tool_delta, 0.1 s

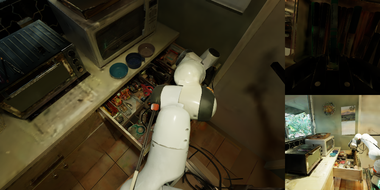R 313 938 623, -19 98 8, 53 3 85, 18. Camera 1027, -1 87 49, 100 1 0

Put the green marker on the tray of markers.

R496505497497501499482
